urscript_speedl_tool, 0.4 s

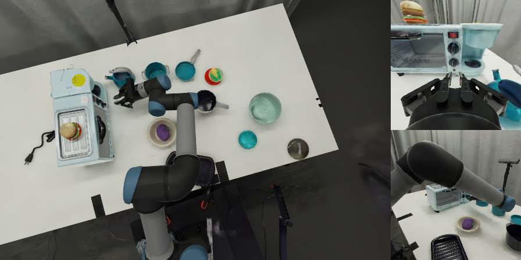R -400 1043 321, -90 40 -17, -19 0 98, 20. Camera 1138, 0 99 16, 100 0 0

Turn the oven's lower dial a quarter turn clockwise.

speedl(in_tool([0.033, -0.011, 0.081, 0.05, 0.31, -0.03]), a=5)
rq_move(194)
